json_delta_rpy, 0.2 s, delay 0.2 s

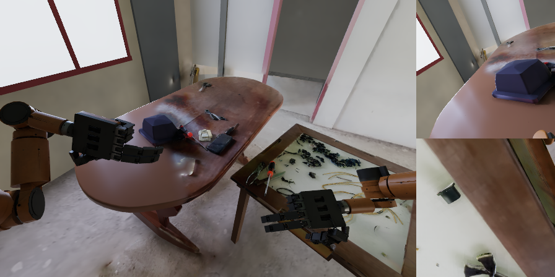R 459 -357 24, 16 7 -99, -50 -86 -14, 150, tips -100 -48 166, -183 -206 115, -159 -230 112, -37 -90 41, -19 -109 34. L 630 314 305, 85 0 -53, 16 -95 27, 151, tips -94 46 167, -183 208 115, -160 232 110, -37 91 42, -19 109 35. Base. Camera 91 -2 739, 80 0 -60, 2 -100 1

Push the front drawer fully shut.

{"right": {"position": {"x": 1.3, "y": -1.4, "z": 0.2}, "rotation": {"roll": 0.1, "pitch": 0.1, "yaw": 0.0}, "thumb": {"thumb_x": -2.3, "thumb_y": -0.7, "thumb_z": -0.2}}}
